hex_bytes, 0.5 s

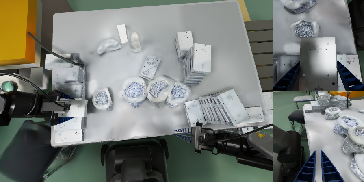R 192 631 -78, -86 50 12, 13 0 99, 10. L -292 621 32, 50 87 0, 0 0 -100, 80. Camera 754, 1 98 18, 100 -1 0

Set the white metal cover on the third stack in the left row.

800800800800800800E856BC7AC7B481A7F47CA5C4
